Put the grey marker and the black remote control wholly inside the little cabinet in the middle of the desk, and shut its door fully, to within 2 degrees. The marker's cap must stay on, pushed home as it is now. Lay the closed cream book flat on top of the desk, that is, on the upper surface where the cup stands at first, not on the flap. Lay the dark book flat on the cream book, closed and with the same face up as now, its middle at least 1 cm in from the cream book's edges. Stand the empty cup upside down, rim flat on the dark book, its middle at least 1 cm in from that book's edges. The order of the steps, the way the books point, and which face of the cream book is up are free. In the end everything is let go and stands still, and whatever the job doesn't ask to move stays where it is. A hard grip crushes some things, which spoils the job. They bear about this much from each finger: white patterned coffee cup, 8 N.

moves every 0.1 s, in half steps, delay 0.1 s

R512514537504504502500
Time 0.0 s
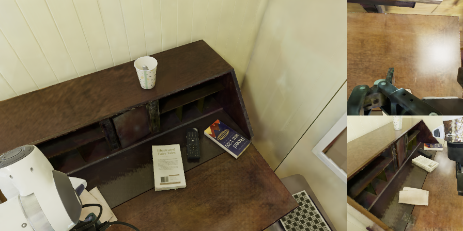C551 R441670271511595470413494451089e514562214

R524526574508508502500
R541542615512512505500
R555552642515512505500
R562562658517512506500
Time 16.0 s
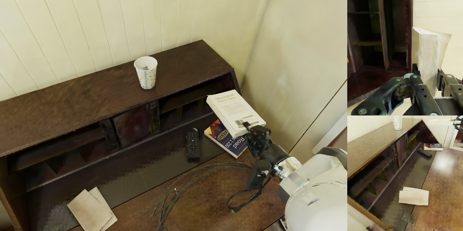C551 R560651371457509590498400508025e532568242

R440456695511496507490
R440474692508496507490
R441488689507498505490
R443504681505498504490
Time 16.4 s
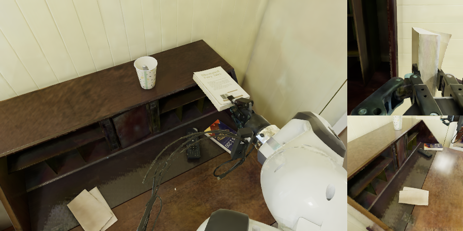C551 R549646394453505588498400505025e531572253

R446514673505500504490
R452526655505502504490
R458534642503502505490
R471544614504504507490
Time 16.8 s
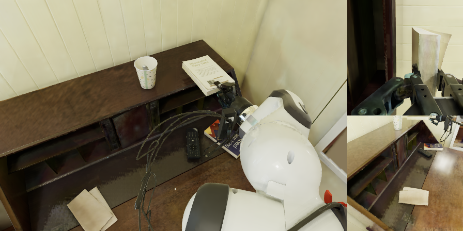C551 R540649413451506587496400504025e531579265

R482550592504504507490
R491546568504506507490
R496536553504506507490
R497518543506506506520
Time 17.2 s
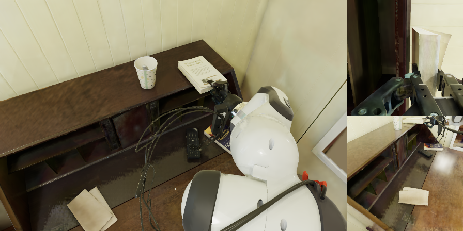C551 R538656420451506587497400505025e532585272

R495508535506504503520
R497506530506504503520
R494506526505504504512
R493510525504504502500
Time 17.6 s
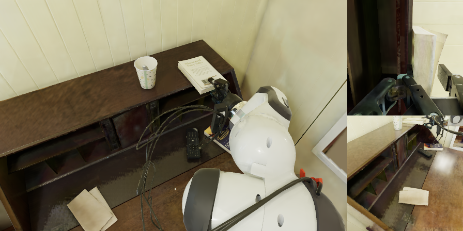C551 R538655422451505587497400504045e532587274

R494514522502504503500
R495516519
R497514515
R501510509
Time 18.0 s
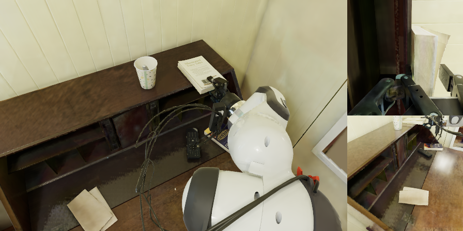C551 R537656424452503588499400503045e532588275

R505504504
R504498500
R503496498
R501496497
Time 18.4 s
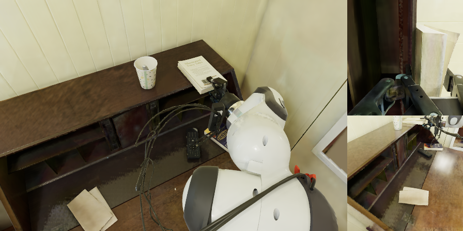C551 R537657425453503588499400503045e532589276

R500498496
R500498496
R499498494
R499498494
R499498494
R499498494
R506498478
R516498463
R528496437
R535494417
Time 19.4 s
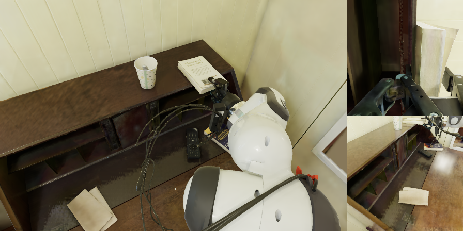C551 R540658423454504589499400503045e533588274

R532514412504488479527
R524536414507476457527
R514570432510460429525
R504594451511450412515
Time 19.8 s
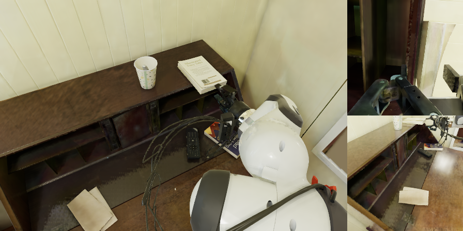C551 R546662413449510586481402501066e535586272

R494618478513438395505
R489636504516428384500
R483652531515420375500
R482664548515416371500
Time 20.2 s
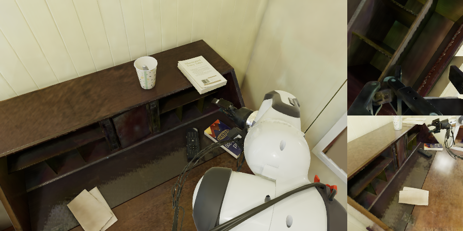C551 R545677408438537569435427480070e535590275

R481666559514414374500
R483660566515414378500
R489642564514422392500
R494628561513428402500
